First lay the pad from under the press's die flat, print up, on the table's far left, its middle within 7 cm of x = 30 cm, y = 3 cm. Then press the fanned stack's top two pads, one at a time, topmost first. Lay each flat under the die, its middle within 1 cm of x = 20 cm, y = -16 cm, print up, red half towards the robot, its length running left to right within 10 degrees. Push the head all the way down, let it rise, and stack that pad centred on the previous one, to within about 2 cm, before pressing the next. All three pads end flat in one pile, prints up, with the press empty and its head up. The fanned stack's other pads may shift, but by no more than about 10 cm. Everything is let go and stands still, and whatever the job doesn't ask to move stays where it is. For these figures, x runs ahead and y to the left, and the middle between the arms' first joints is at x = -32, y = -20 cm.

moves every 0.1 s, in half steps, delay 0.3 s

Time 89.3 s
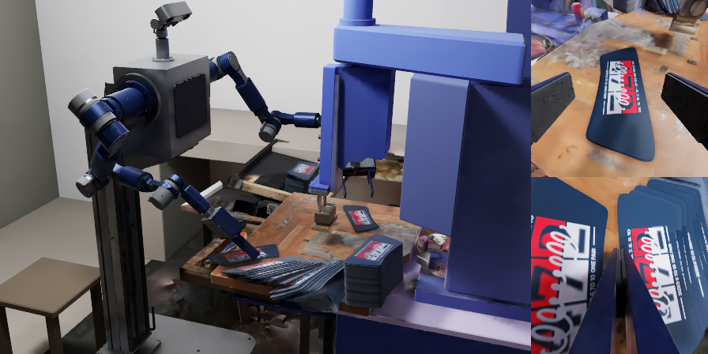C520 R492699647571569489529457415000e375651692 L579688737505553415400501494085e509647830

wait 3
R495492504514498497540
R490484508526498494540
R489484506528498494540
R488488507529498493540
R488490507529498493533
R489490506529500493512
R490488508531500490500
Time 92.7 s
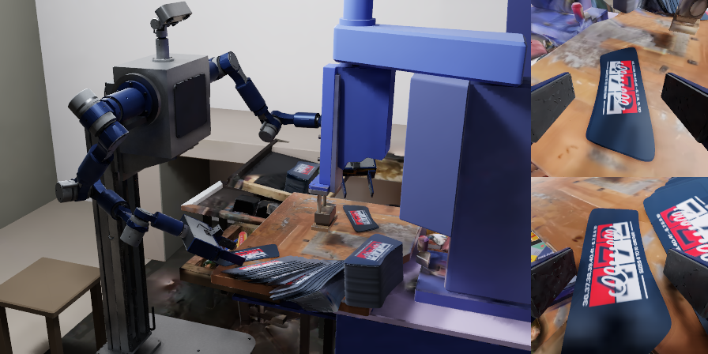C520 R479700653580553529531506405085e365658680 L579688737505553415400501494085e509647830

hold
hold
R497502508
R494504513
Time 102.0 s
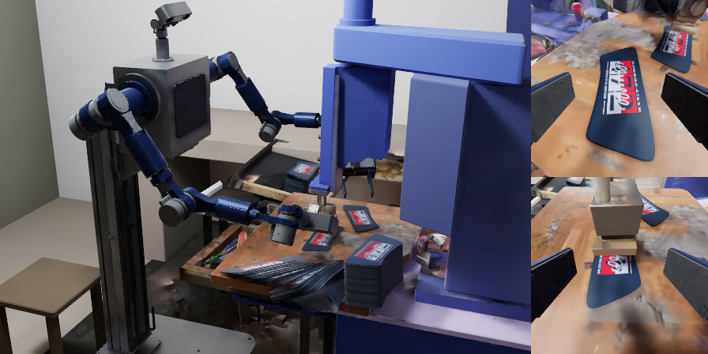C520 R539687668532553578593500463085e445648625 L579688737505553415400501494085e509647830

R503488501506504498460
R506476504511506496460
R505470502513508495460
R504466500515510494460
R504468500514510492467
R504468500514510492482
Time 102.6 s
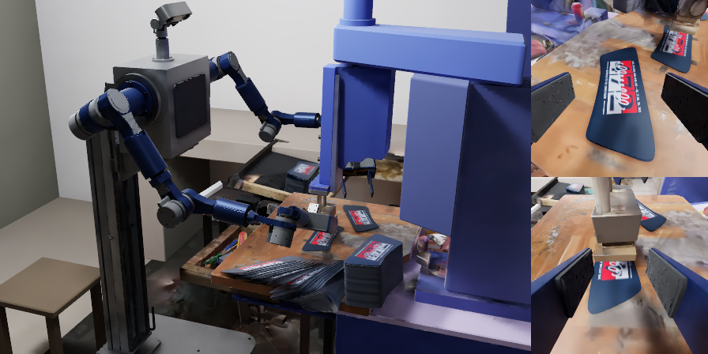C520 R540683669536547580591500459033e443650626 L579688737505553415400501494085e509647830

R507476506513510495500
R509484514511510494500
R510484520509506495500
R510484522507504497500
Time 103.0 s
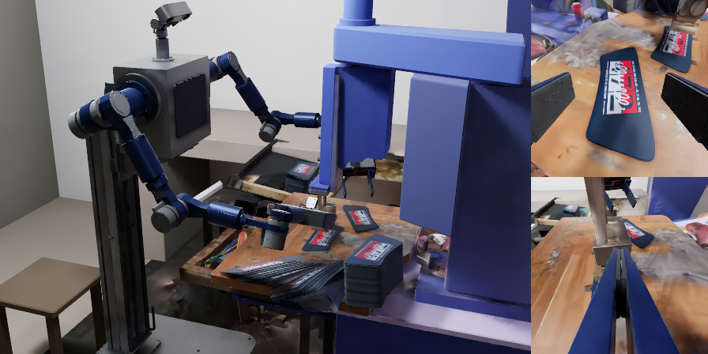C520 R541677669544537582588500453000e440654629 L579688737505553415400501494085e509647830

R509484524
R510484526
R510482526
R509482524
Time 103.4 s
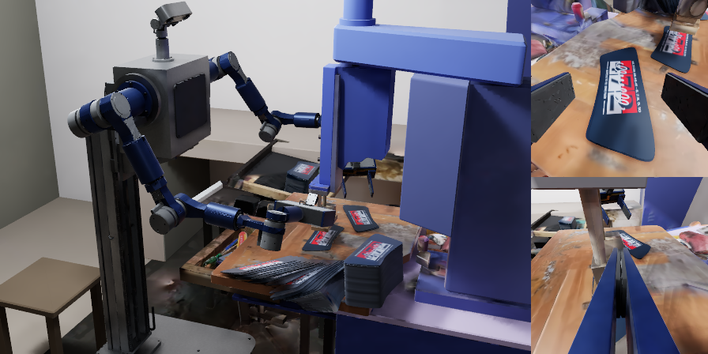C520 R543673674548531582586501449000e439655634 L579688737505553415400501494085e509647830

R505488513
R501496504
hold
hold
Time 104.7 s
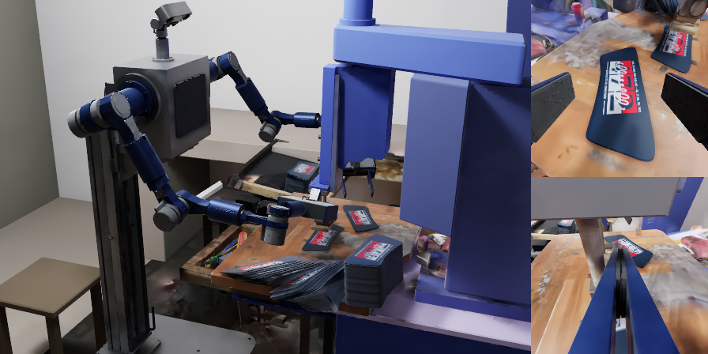C520 R545675679548531582586500449000e440654636 L579688737505553415400501494085e509647830

R500518500
R500520500
R500524500
R500524500
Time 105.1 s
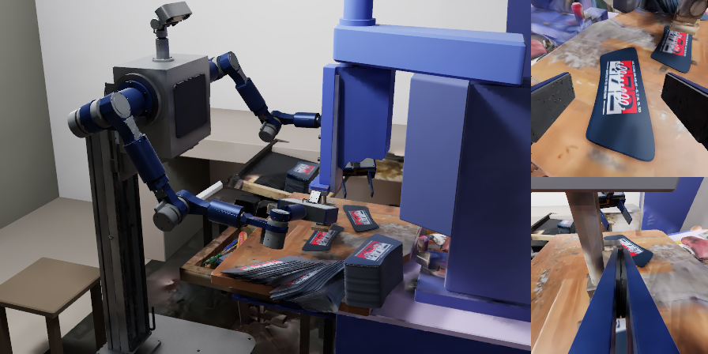C520 R546675679549529582586500449000e440654636 L579688737505553415400501494085e509647830

R499522498
R498522501
R500522500
R499524498
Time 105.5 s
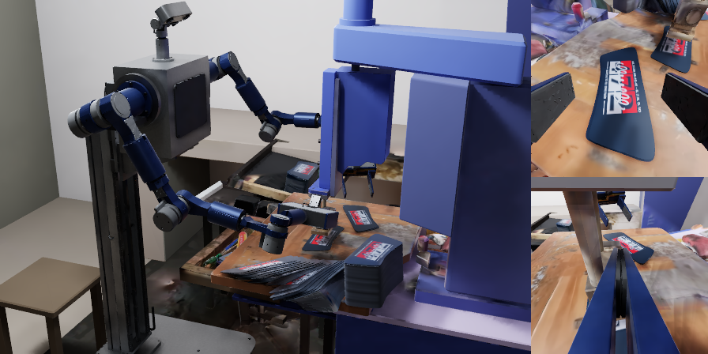C520 R546679679549529582586500449000e440654636 L579688737505553415400501494085e509647830

R498526501
R500526500
R499522498
R499516498
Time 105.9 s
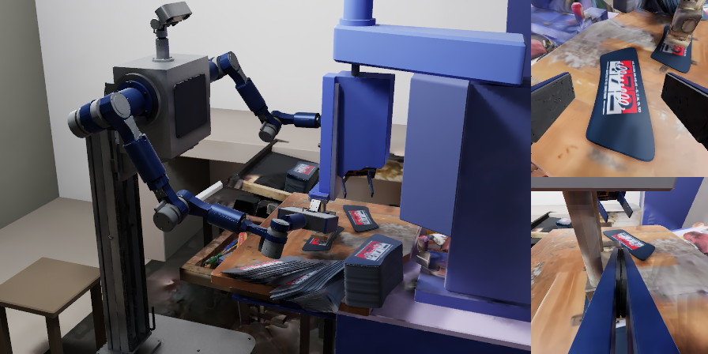C520 R546683679549529583586500449000e440654636 L579688737505553415400501494085e509647830

R500514500
R498514501
R499514498
R499514498
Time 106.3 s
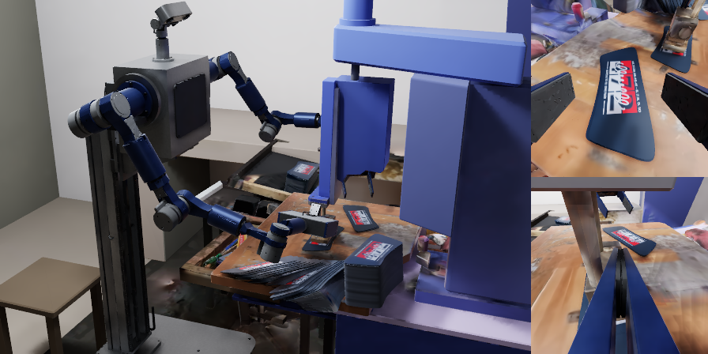C520 R546685680548529583586500449000e440654636 L579688737505553415400501494085e509647830

R500514500
R500514500
R497514499
R500500500500500500500
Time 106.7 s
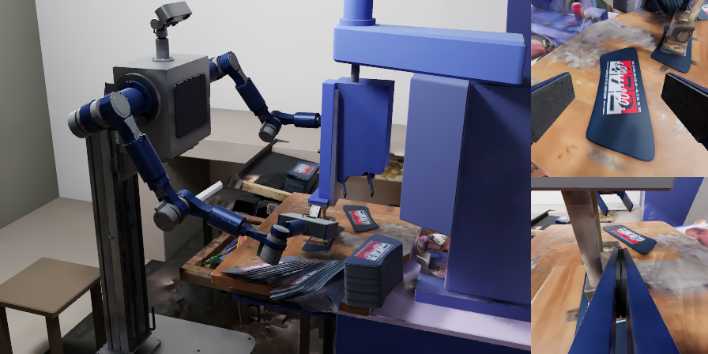C520 R546686680549528583586500449000e441654636 L579688737505553415400501494085e509647830

R500500500
R497508499
R500506500
R500506500
R497482499496500501500
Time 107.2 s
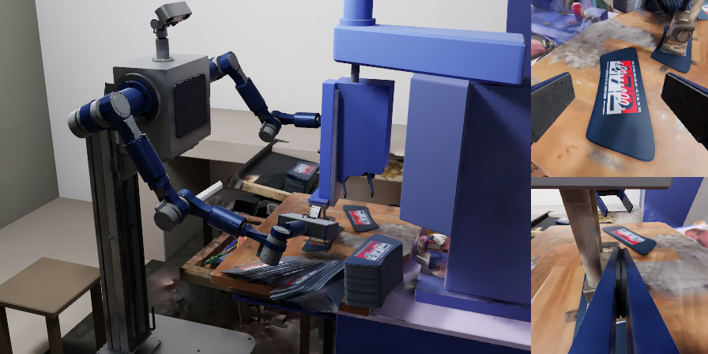C520 R546686680549528583586500449000e441654636 L579688737505553415400501494085e509647830

R498454501495500504500
R500440500
R500438500
R484448476496504500500
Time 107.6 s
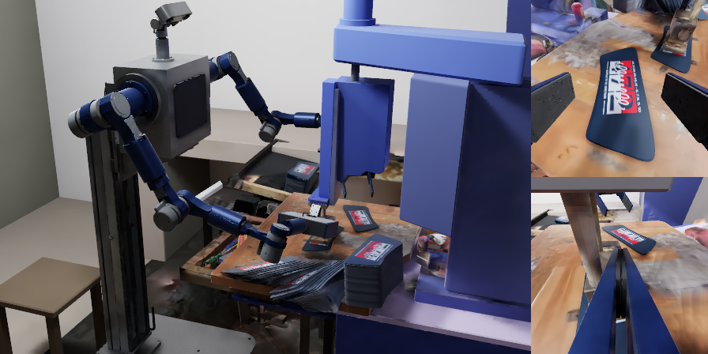C520 R546683679548531582586501449000e440654636 L579688737505553415400501494085e509647830

R471454451494508500500
R458452441489516506500
R449450438483522513500
R442448437480522514500
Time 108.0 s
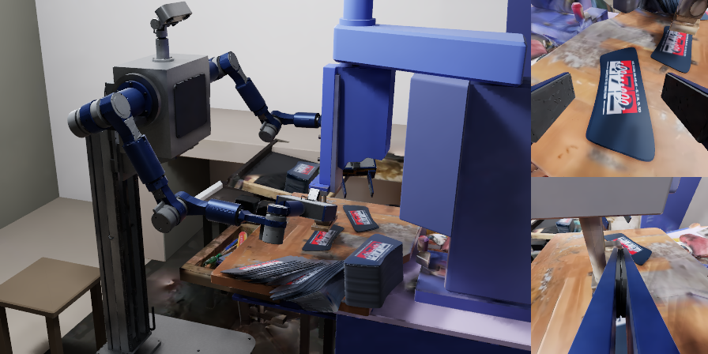C520 R543671675550533580585500447000e437657635 L579688737505553415400501494085e509647830

R440446437478522515500
R465472464486512508500
R493494492
hold
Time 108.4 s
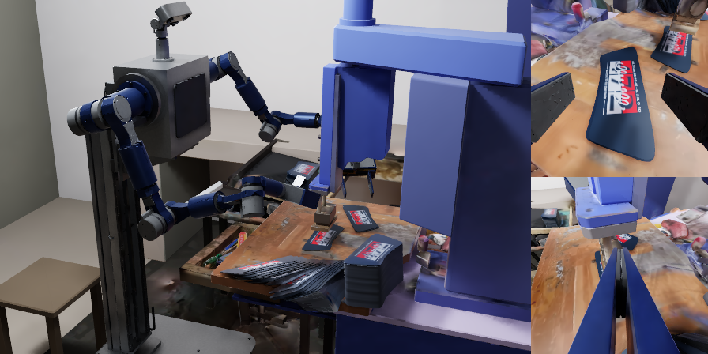C520 R530660661558550565574501433000e431661632 L579688737505553415400501494085e509647830

hold
hold
L486508480501506502500e503502484
L452528424500520504500e513504444
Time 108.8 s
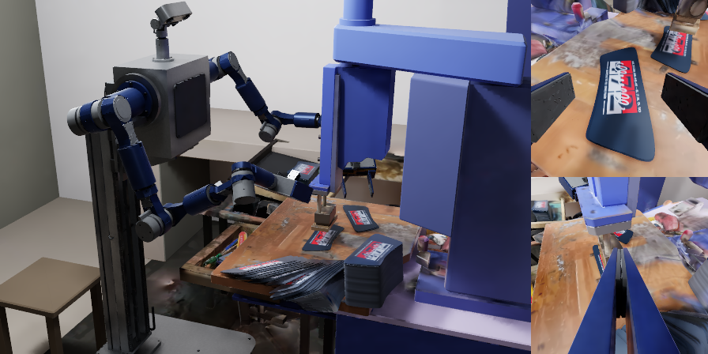C520 R530659660559551563573500432000e430661630 L579688736505553415400500495085e510648826

L406540365498536507500e520502400
L378532341498544507500e520494379
L381520361501544504500e517484387
L415504406501532502500e512484418
L466496462500512500500e504492466
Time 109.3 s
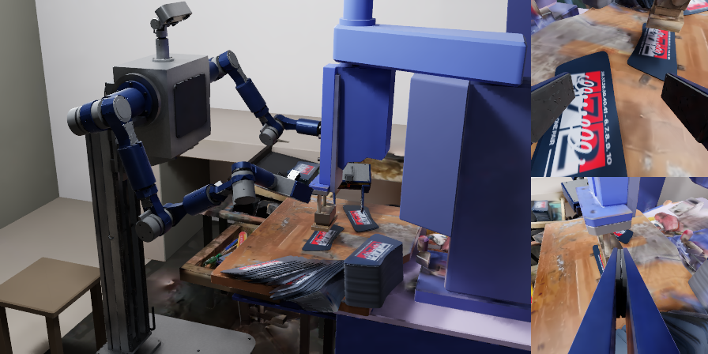C520 R530659660559551563573500432000e430661630 L561696713483553417402496517085e512648815

L495498493
hold
hold
hold
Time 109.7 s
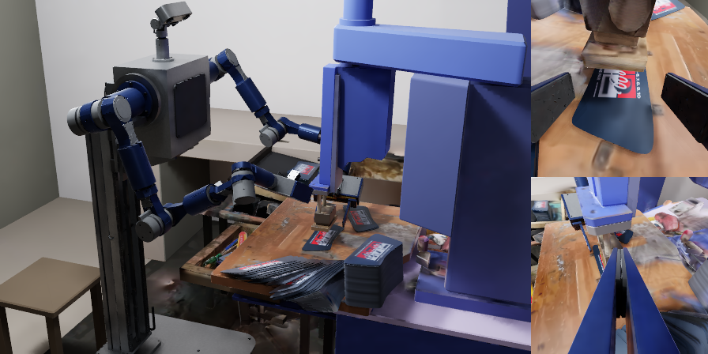C520 R530659660559551563573500432000e430661630 L550697701471553420405495531085e514646802

L497506482e504492481
L492512445500502500500e506482448
L489512438e507478440
L494502468e503488469
L499498492
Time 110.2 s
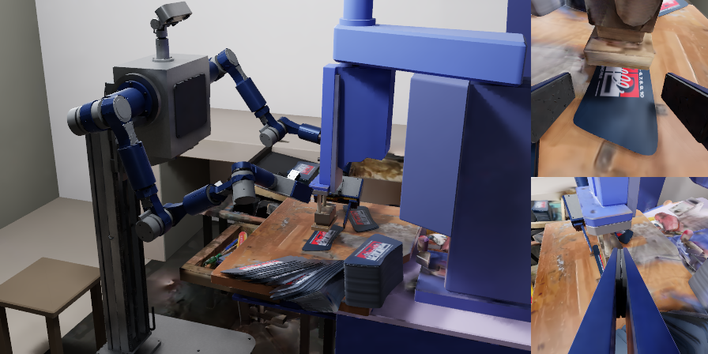C520 R530659660559551563573500432000e430661630 L550699697471553421405495531085e514645799

hold
hold
hold
R500500500500500500540 L500504500
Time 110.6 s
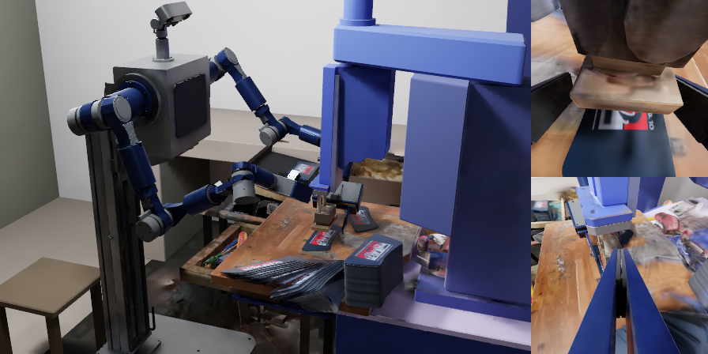C520 R530659660559551563573500432000e430661630 L549699691471553420405495532085e514643793

R499500498500500500540 L500508500
R500500500500500500540 L500510500
R500500500500500500540 L500506500
R500500500500500500532 L500506500
R500500500500500500512 L500508500
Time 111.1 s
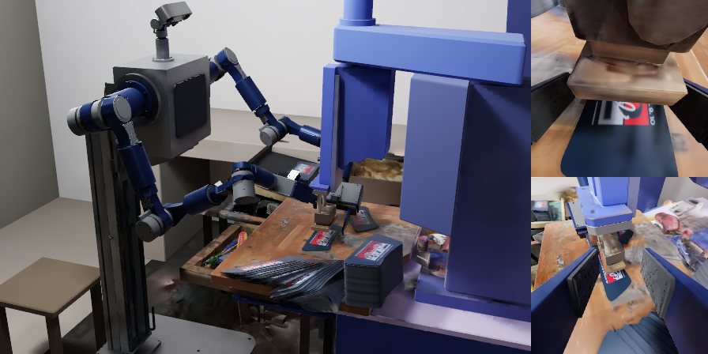C520 R530659660559551563573500432054e430661630 L549701692471553421405495532085e515643793

L500508500
L500500500
L500500500
hold
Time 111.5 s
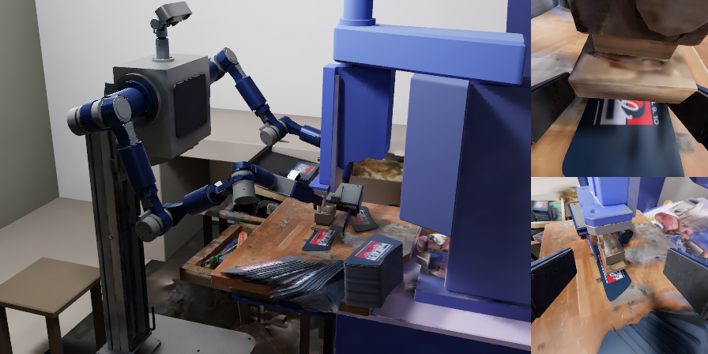C520 R530659660559551563573500432085e430661630 L549701692471553420405496532085e515643793

hold
L493502503
L487504505
L487506505
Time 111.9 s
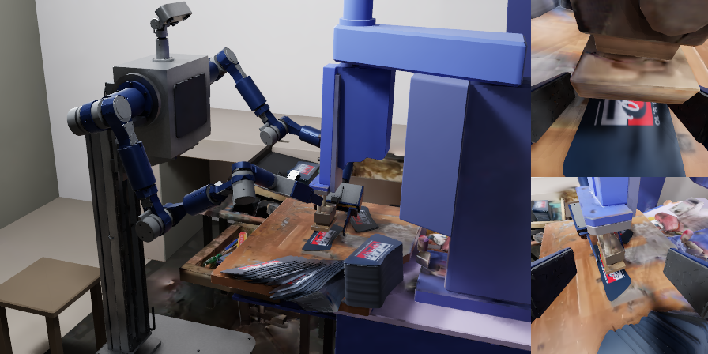C520 R530659660559551563573500432085e430661630 L549701692471553420405496532085e514643793

L489504506
L489504506
L491504504
L491506505499504496500
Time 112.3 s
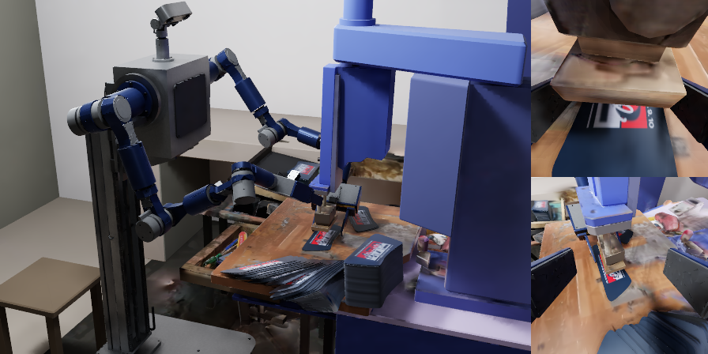C520 R530659660559551563573500432085e430661630 L547701692472552420405497531085e513646795

L491506505497508493500
L493504505499504496500
L497504503
L497504503
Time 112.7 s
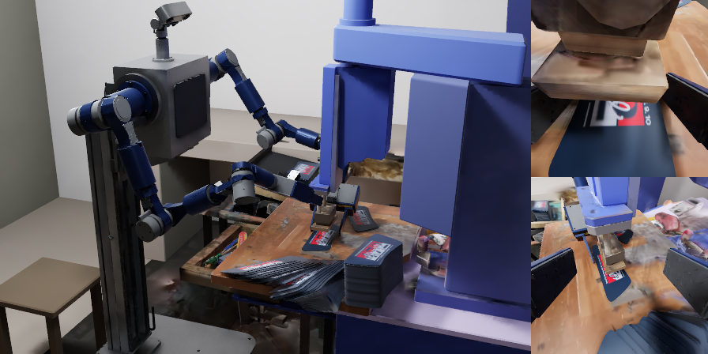C520 R530659660559551563573500432085e430661630 L546701692471552419406500533086e512647796

hold
L498504501
L498504501
hold
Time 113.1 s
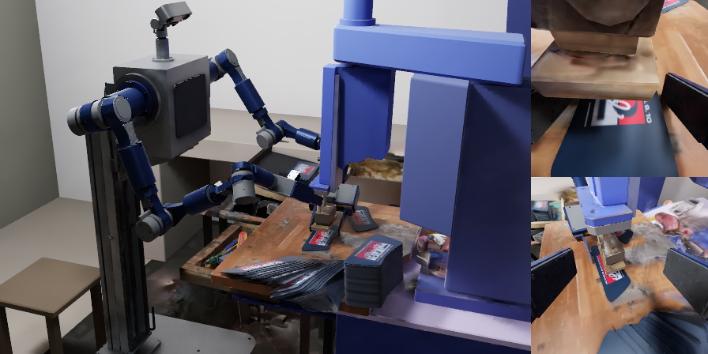C520 R530659660559551563573500432085e430661630 L546701693471552419406500533086e512647796

L499504503
L499504503
L499502503501502497495
L498502501501502497495
L498504501500502500494
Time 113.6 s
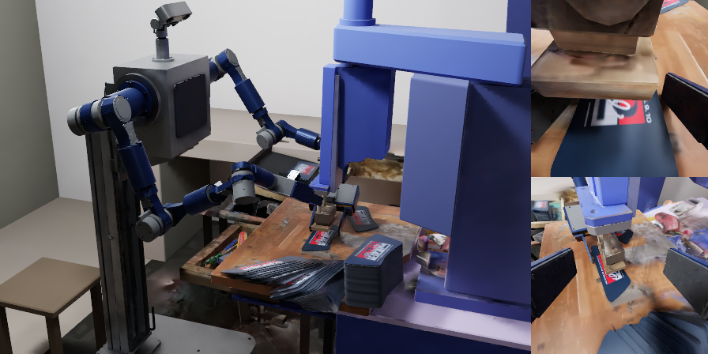C520 R530659660559551563573500432085e430661630 L546701693471552419406500534086e512647796

L499504503500500500495
L499504503500500500495
L508490521500502500507
L518476540
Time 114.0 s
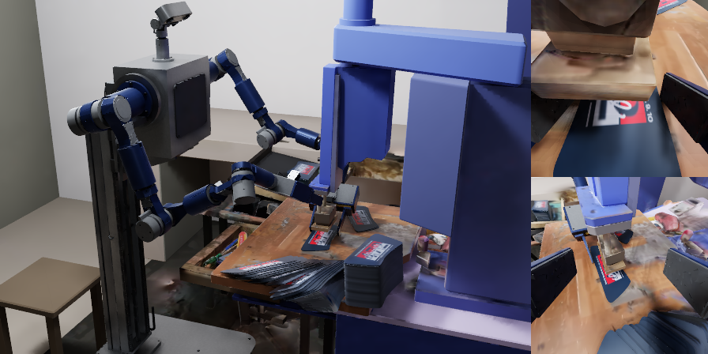C520 R530659660559551563573500432085e430661630 L545701693471552420406500534083e512647797

L521470550
L520468548
L512484525
L502498506
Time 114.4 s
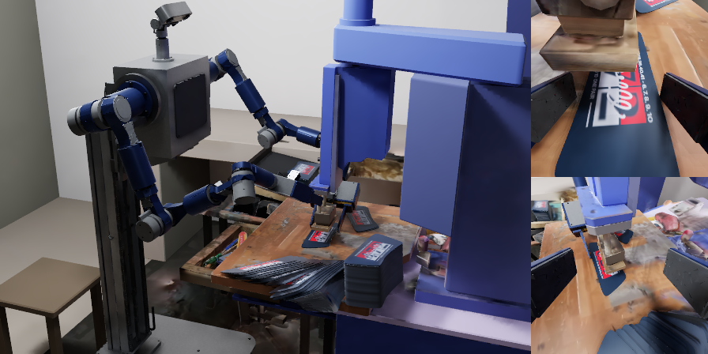C520 R530659660559551563573500432085e430661630 L548699700470553421407500536083e513647801

hold
hold
hold
hold
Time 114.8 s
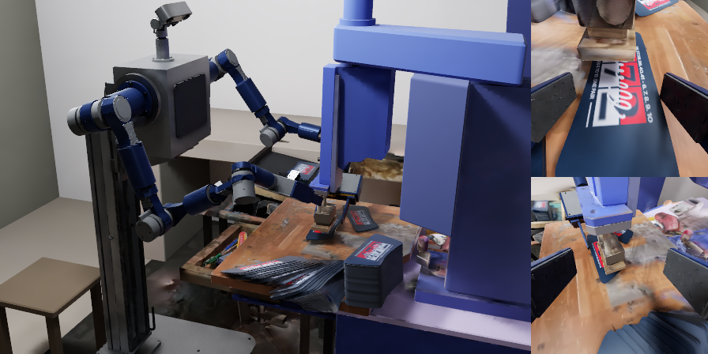C520 R530659660559551563573500432085e430661630 L550696704470553421406500535083e513647807

L537500524500484500500e492510524
L619502587500450500500e478524571
L673498646501428497500e466528601
L639494635501442497500e470520584
L556496564501476497500e486508535
L507500512
hold
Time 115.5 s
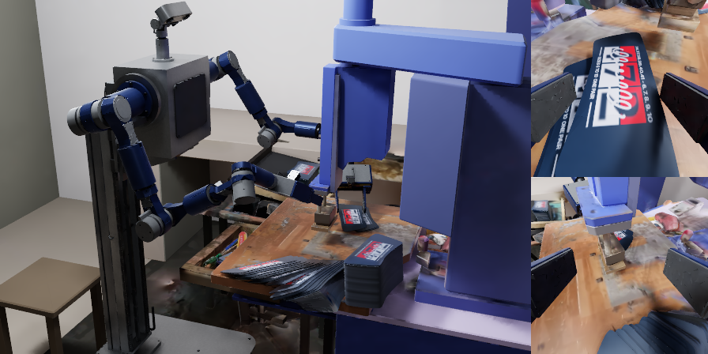C520 R530659660559551563573500432085e430661630 L578695728505553415400500494083e509651818

hold
hold
L500510500e500500496
L500526500e499502492
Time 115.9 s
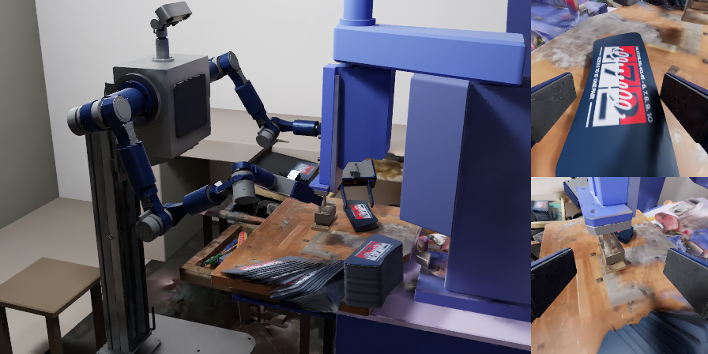C520 R530659660559551563573500432085e430661630 L579695729507553415400501493083e507652821

L500528500e499502492
L499514498e500500496
hold
hold
hold
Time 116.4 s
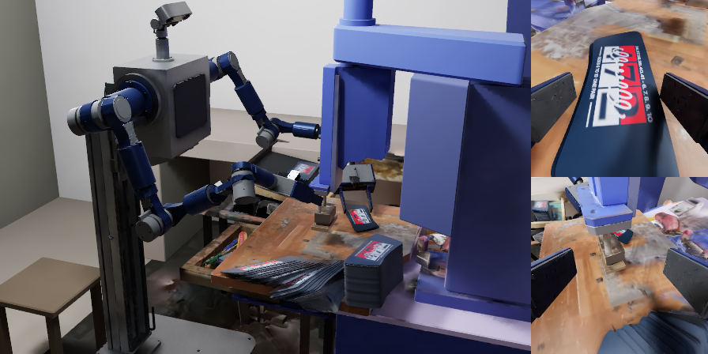C520 R530659660559551563573500432085e430661630 L578699729506554416400501493083e507652820

hold
hold
L500500500500500500514
hold
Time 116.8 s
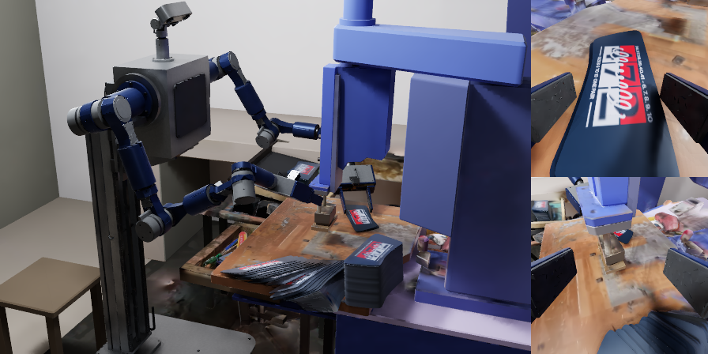C520 R530659660559551563573500432085e430661630 L578699729506553416400501493083e507652820

L498464524
L498430550
L497424559
L497424559
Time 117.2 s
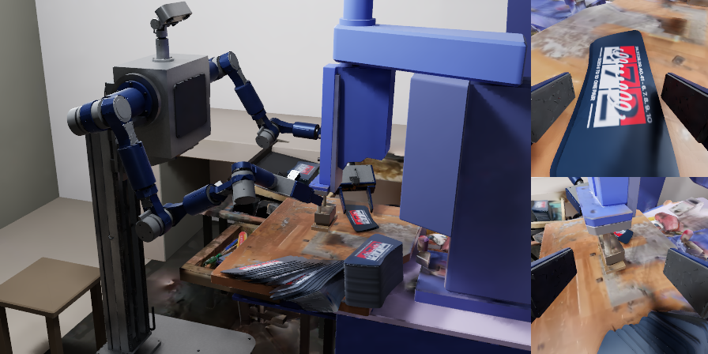C520 R530659660559551563573500432085e430661630 L577697730505553415400500494085e507651823

L498458533
L501492508
hold
hold
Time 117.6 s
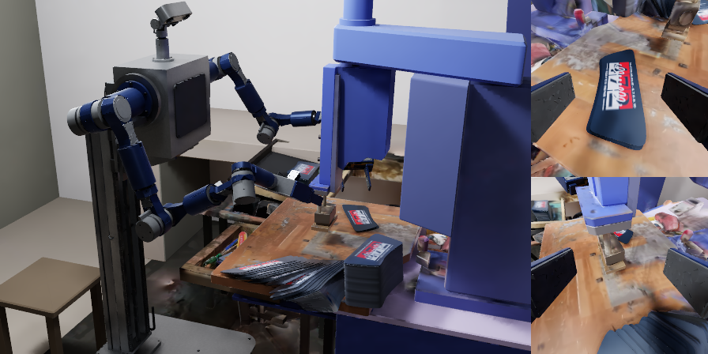C520 R530659660559551563573500432085e430661630 L578681741507553415400501493085e507649831

hold
hold
hold
hold
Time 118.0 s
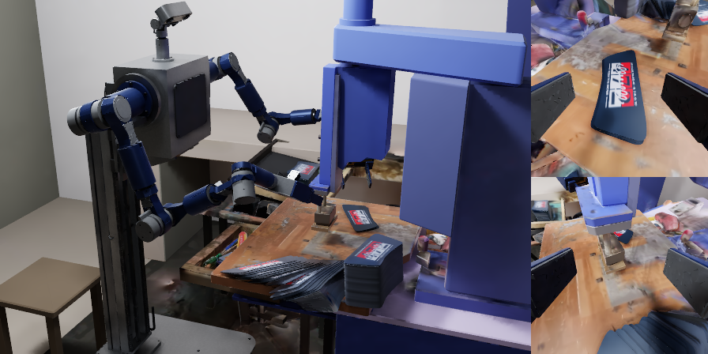C520 R530659660559551563573500432085e430661630 L578681741507553415400501493085e507649832

hold
hold
hold
hold
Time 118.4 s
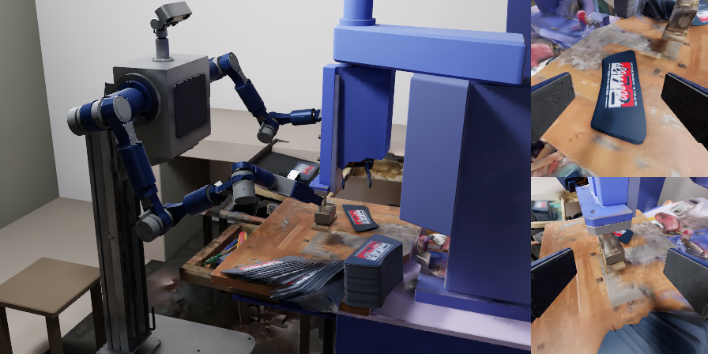C520 R530659660559551563573500432085e430661630 L578681741507553415400501493085e507649832

hold
hold
hold
hold
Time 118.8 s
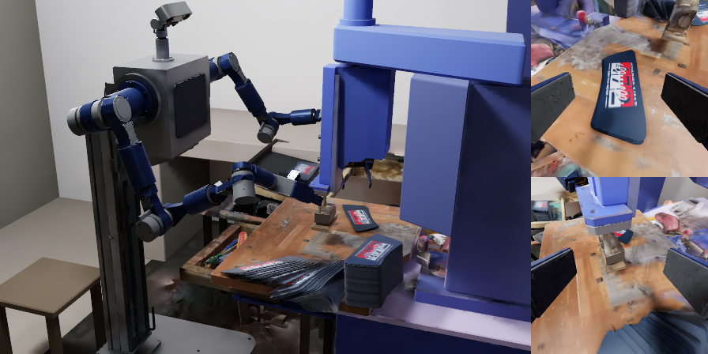C520 R530659660559551563573500432085e430661630 L578681741507553415400501493085e507649832

done
